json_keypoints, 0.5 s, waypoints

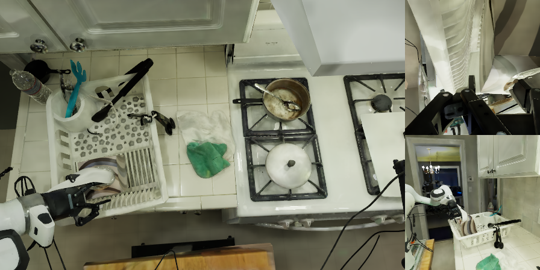R 344 179 148, 26 -67 -70, 97 18 18, 51. Camera 254 -98 975, 28 -2 -96, -8 -100 0
{"arm": {"points": [312.8, 259.4, 231.7, 309.4, 172.8, 141.5, 377.6, 185.3, 154.4]}}

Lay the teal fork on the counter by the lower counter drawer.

{"arm": {"points": [343.7, 300.3, 301.4, 357.9, 215.2, 212.3, 416.4, 236.6, 223.6]}}
